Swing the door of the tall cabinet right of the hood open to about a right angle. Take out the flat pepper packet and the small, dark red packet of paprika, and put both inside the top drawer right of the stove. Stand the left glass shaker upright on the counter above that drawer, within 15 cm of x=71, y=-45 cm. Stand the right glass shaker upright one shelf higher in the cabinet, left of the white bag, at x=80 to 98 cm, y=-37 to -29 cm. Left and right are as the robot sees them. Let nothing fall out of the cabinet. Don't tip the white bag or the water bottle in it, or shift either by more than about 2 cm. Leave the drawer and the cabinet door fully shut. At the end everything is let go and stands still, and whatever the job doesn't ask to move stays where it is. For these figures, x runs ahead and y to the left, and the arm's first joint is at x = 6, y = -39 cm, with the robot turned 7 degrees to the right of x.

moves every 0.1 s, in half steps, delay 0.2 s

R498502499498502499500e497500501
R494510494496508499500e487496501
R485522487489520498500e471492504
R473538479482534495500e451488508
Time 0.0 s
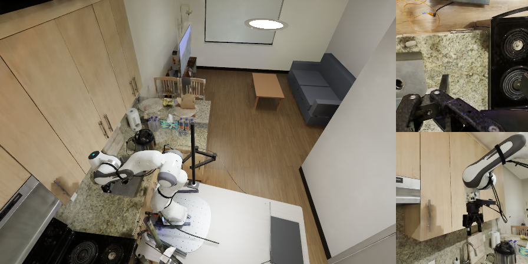C544 R348808427504600497480497402087e460718405

R461554476474548492500e426482513
R447568474467562488500e404480517
R437580475463574483500e382482525
R426590477460586478500e365486532
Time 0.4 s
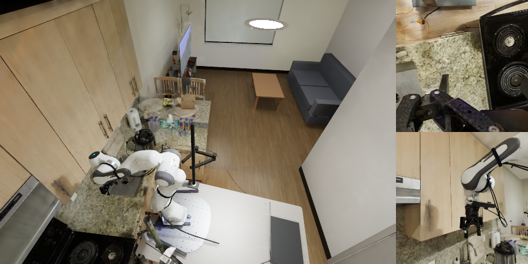C544 R345814423504599485461487409087e453717406

R417598480458598472500e350492541
R410608487456608465500e338502550
R404620496454618457500e328514558
R403632507452626449500e322528568
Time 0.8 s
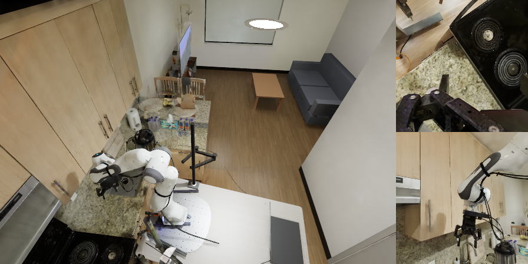C544 R338826418503594465428478434087e440716409

R405646520451632443500e321544577
R411662532451638436500e322560585
R423676547450642430500e328576591
R436690556450644423500e336594597
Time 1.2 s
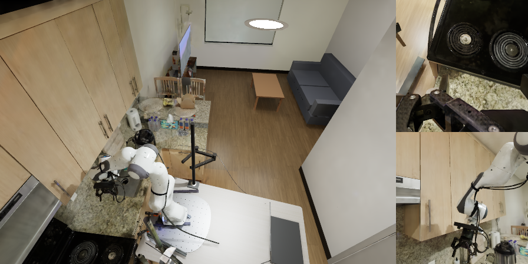C544 R327845418494582443401490496087e418718417

R453702563448644419500e348610600
R473714569448644417500e359624603
R496722570449644415500e376636602
R521728569450642413500e391644601
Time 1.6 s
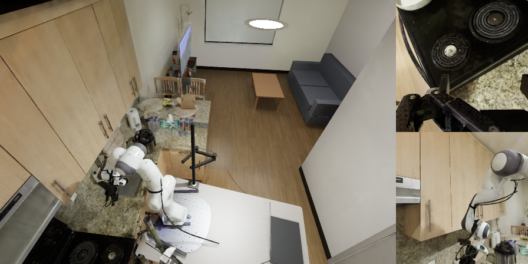C544 R322872425476572435428532561087e397730430

R544728563451638414500e409650596
R564722555453634416500e425652590
R582714546456628418500e443652582
R596702533460622423500e457648575
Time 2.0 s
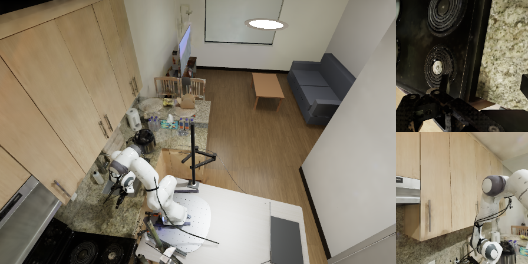C544 R328904434461570440504566575087e381748443

R604686521464614428500e470642566
R606666511467604434500e480634559
R603646504471592442500e488622550
R594624500477580448500e497606541
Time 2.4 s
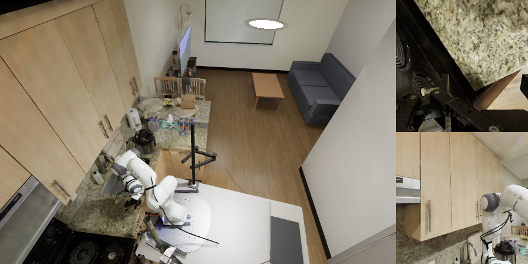C544 R346932438457576451568563538087e375767453

R579602497483568457500e500590532
R559578499486554467500e502570526
R536554500491536477500e503548517
R514532504496522485500e504528512
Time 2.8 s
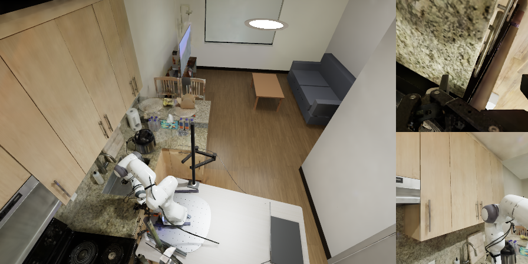C544 R362949436459581458589545500087e373782458

R499518509500512493500
R493510510501508496500
R492508509502506497500
R494508508502506497500
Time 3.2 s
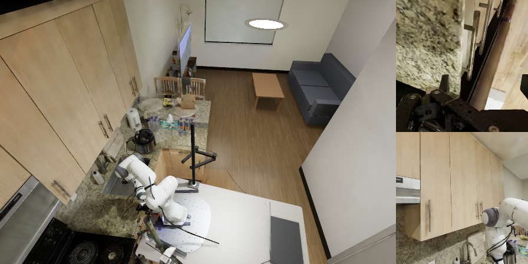C544 R366954435461583459592538489087e373786460

R494508508502506497500
R496506507
R498506503
R501504503
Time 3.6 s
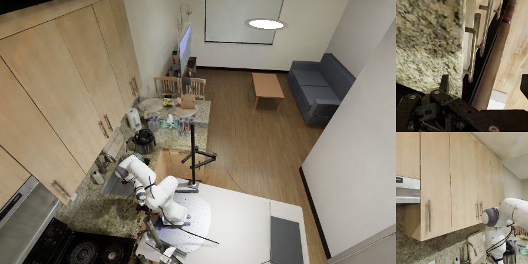C544 R365954436461583461592538488087e373786460

hold
hold
hold
hold
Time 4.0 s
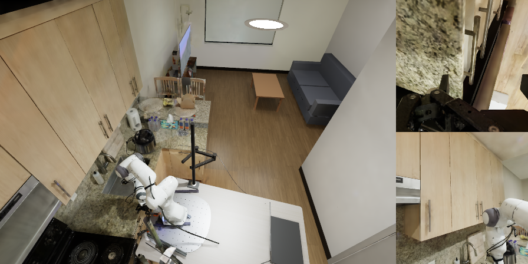C544 R365955437461584461592537487087e374787461

hold
R500530500499498504481
R502560501501498510481
R502566501501498510484
R503584502502498516474
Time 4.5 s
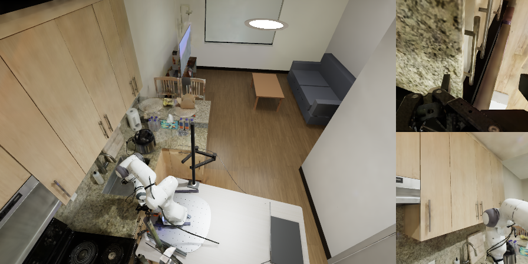C544 R365956437461583461592537487079e374789461

R504588505502500518481
R502584508504500519483
R499578512505500521477
R495566511505498521485
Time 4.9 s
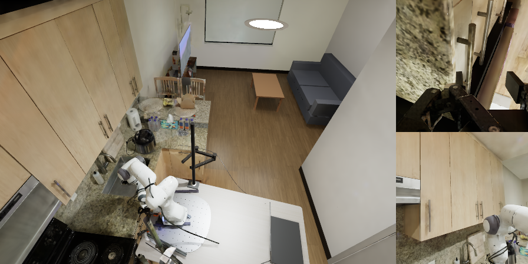C544 R365966436457582461590541487053e375799462

R492556512507498519486
R492546512506498516495
R492536512504498515500
R493528510503498514500
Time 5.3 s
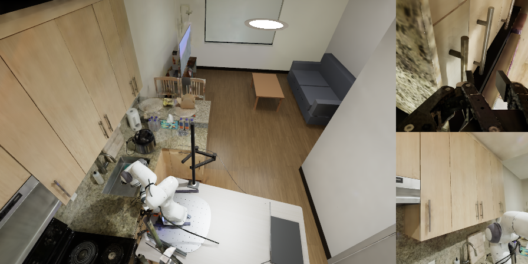C544 R365976436451579463587548487033e377810463

R495524511504498512500
R496522509504498512500
R496522509504498512500
R497518508504498512500
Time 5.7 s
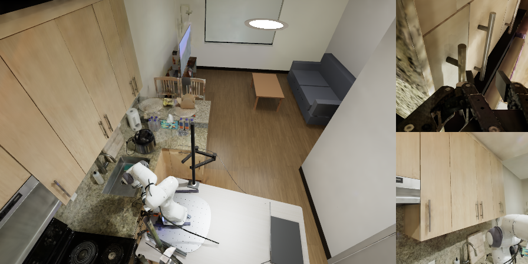C544 R364980436448578464585551487033e378815463

R499514509503498509500
R499508509503498509500
R499502509502498508500
R499500509503498507500
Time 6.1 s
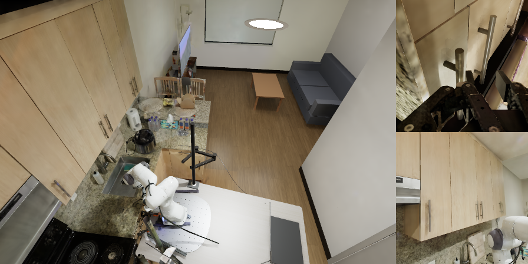C544 R364983436446577464584553488033e379818463

R500498507503498507500
R500498507503498507500
R501498506
hold
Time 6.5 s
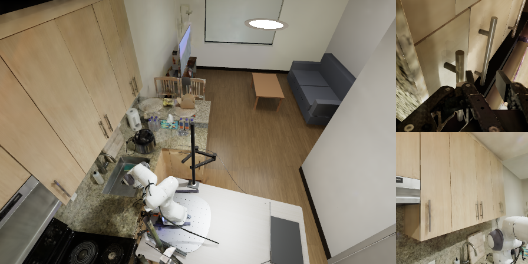C544 R363983437445576465583555488033e379818463

hold
hold
hold
hold
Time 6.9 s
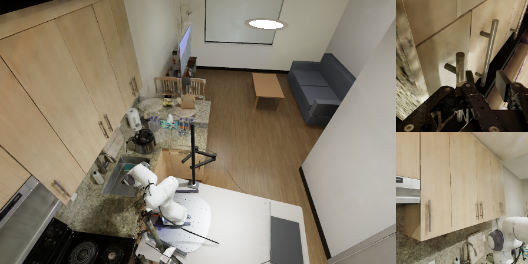C544 R364983438444575465582556489033e379819464

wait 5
R482504502504502515500
R462510506509504530500
R458516508511506534500
R465522513510506531500
R473526515508506524500
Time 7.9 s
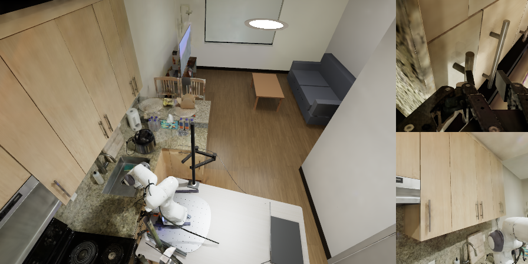C544 R359982437436570467576564490033e380821464

R476524515505506518500
R477522513505504511500
R478520512503504507500
R480516508
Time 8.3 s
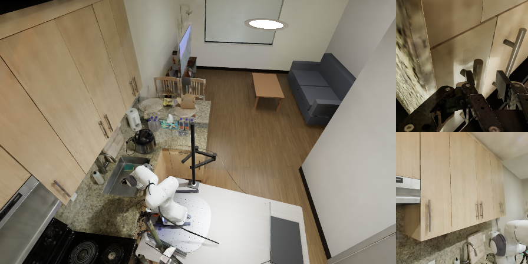C544 R356985438430565471569571491033e383825464

R484512506
R489508502499502502488
R492504502499502502488
R497502501499502502475
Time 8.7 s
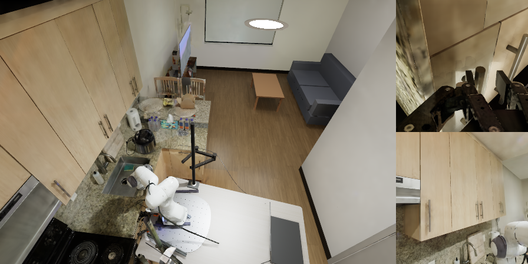C544 R355986439428564472568573491032e384827464

R502502501500502500484
R507502500499502497479e500500500
R520504499500502493487
R528504497498502489487
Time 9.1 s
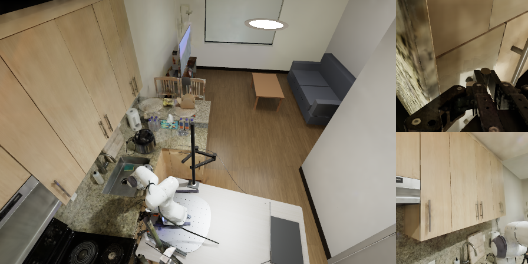C544 R353985439427562472567574491013e384827464

R534504496498502484487
R545504494497500476490
R555504494496500466490
R570504492492496461490
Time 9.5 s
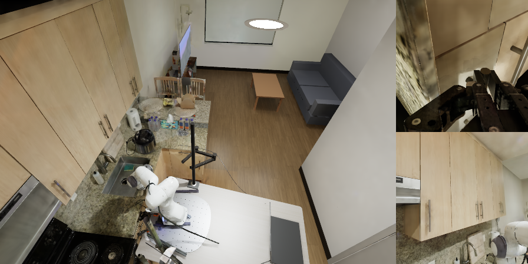C544 R353985439427563472567574491013e383827464

R584504489488494461490
R601506486482490462490
R618506485477486463490
R633504481470480466490
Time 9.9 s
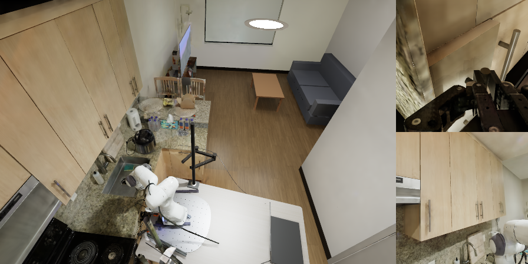C544 R358985438434569470574566489013e382824464

R640504481465476469490
R640504481465476477490
R635504482465476484490
R615504483467480492490
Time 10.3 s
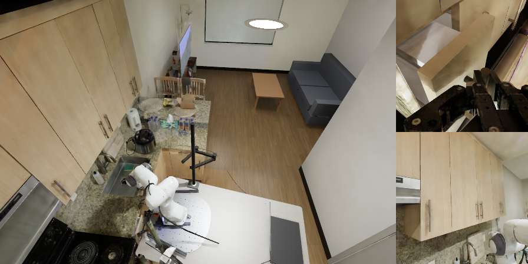C544 R371985436445570455582556488013e382824464

R598504486467482495490
R574504490476486496490e542532521
R556504492482490495490e539522524
R541506493488494497514
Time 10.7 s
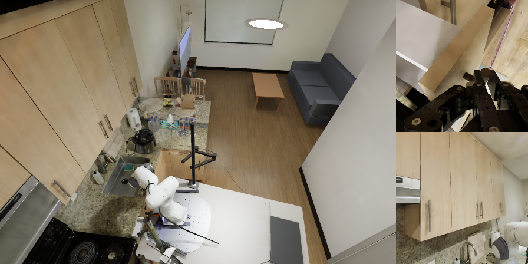C544 R386985434452564440585552489013e385827465

R532508495491496496505
R527506496493498496500
R520502499495498497500
R524492500497498491500e514486519
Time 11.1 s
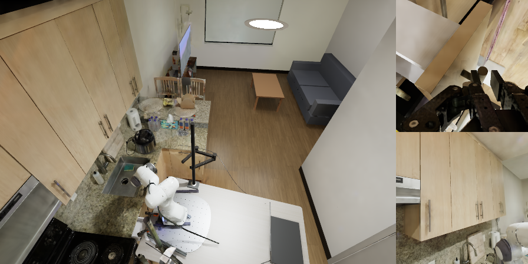C544 R390984433453561436585552488017e389829468

R527480499494498487500e510474521
R527454499499500473511
R527428499502502461511
R498402499506504451516
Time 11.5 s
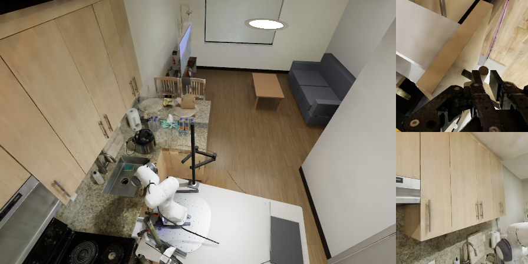C544 R391984433455562436586550488019e389828468

R461382498510504449508
R434370494516504451513
R426362489518504452505
R425352483522506460506
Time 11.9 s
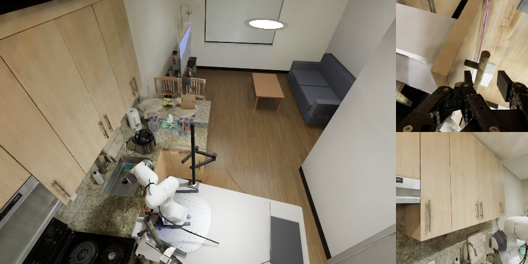C544 R391976434466572439594533487037e382815466

R426346484527508467500
R442340485532508471500
R457338485534508475500
R478374490524506482500
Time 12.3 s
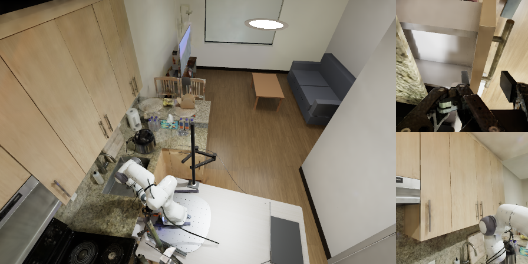C544 R378961432480584449598516488044e369794455

R496410495515504488500
R511446502507504493500
R519470508503504495500
R518482509503504495500
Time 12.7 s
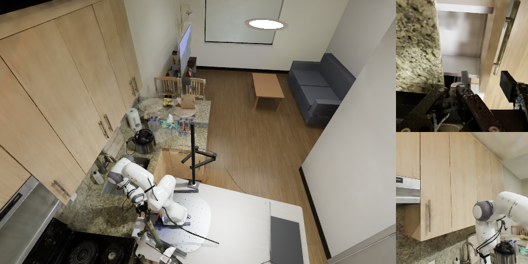C544 R371945430485590459599511488044e366776444

R512484511
R505484511e511484512
R498486506e511486512
R494490501
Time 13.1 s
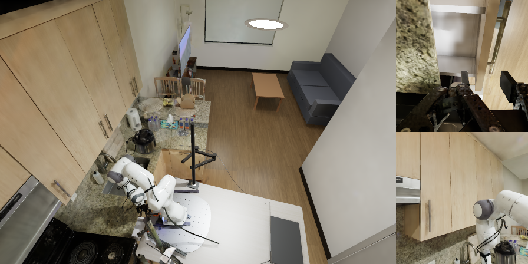C544 R374944430487591460599509487044e367774444

R495494497
R498498496
R501502496
R502504497
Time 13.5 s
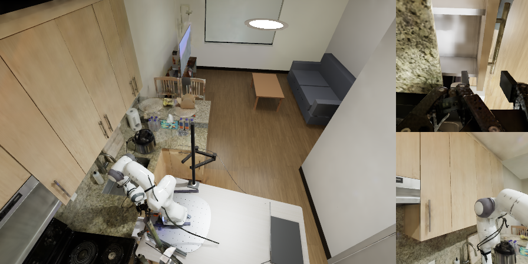C544 R373942431486591461599509485044e368772445

R501504498
R502504501
R502504501
R502504501
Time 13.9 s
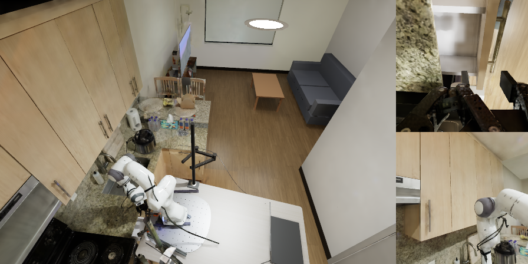C544 R373942431487591461599508486044e368772445

R502504501
R502504501
R502504501
R499502502499496502500e501502503
R492498504499490504500e500498500
R480492508502482508500e501490496
R466482515504472515500e502480489
R448470520505460521500e504466483
R431456524509448526500e507454476
R417442526510438531500e509442465
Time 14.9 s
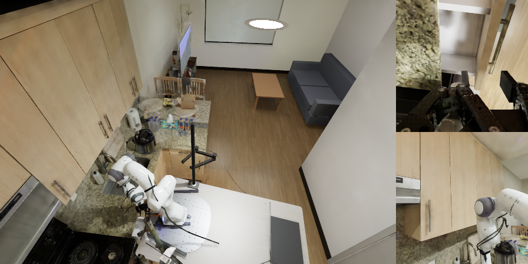C544 R372941431487591461599512495044e368771445

R408430525514428536500e512434457
R401420522518418538500e515426450
R396410519518410541500e518422445
R392400517521402543500e525418442
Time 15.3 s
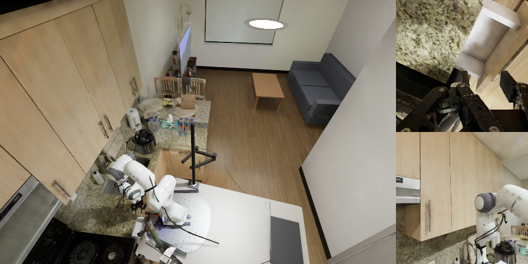C544 R360935435485591461593527526044e370764443

R390390513525396546500e531414439
R388378509525390548500e538410436
R390368503527384549500e546408435
R391358494530380552500e553408435
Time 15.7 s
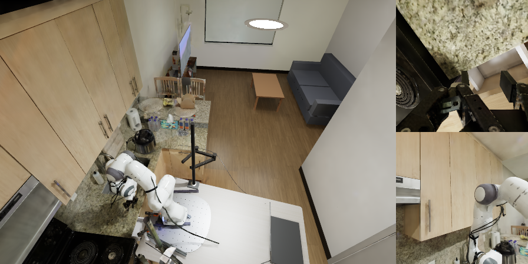C544 R343922439483591463560540570044e373754436

R396350483531376550500e562408436
R400342474533372551500e571408437
R409334468536370551500e580410438
R417328461539368550500e590414442
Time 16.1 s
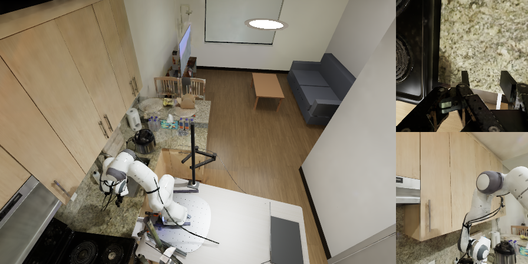C544 R324903441480592468497532595044e380742428

R427324454540368548500e597418445
R436322448544368546500e604422449
R447320443545368545500e609428455
R458320441546370543500e613436460
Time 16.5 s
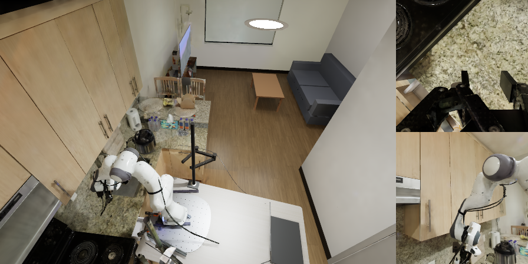C544 R307878438474593474432502573044e391731421

R468322440550372541500e617442465
R479326438551376539500e618450471
R489330437553380536500e620456479
R498336438553384533500e619464484
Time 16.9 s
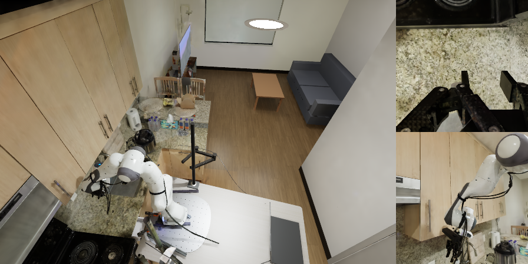C544 R295851432466592481406468512044e405722416

R507342440554390531500e618470490
R515350442553396528500e615478498
R521360447554402527500e611484503
R526370450554408524500e606488506
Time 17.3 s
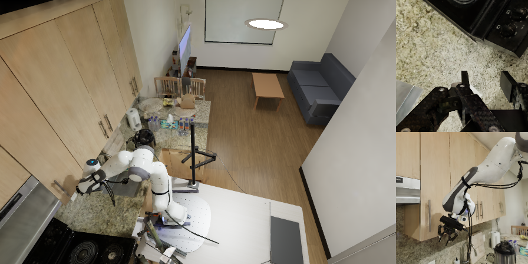C544 R290824425456589487426456449044e420717413

R531380454552414523500e600494509
R533390457550422519500e592498514
R536402464547430517500e585502516
R537414467543438515500e577504518
